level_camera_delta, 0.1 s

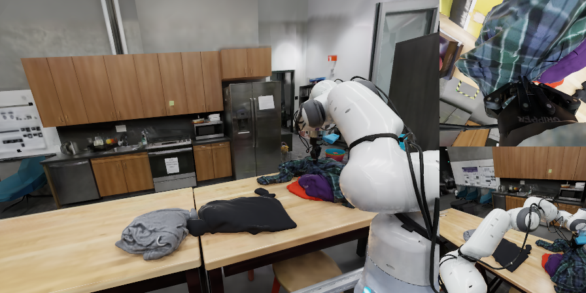R 564 431 1043, 0 100 1, -71 1 -71, 11. Camera 566, -2 26 97, 100 9 0

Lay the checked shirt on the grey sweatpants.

R488431487499500500490
